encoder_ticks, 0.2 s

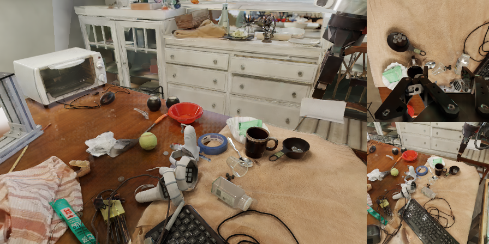R joints -2 -36 -12 -153 -3 124 -12, 370 -83 296, 11 6 -99, -2 100 6, 63. Camera 371 526 523, 46 -73 -51, -85 -52 -2
2020,1643,1910,308,2009,3457,1914,63

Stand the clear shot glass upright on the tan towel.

1983,1765,2014,265,1979,3672,2137,62
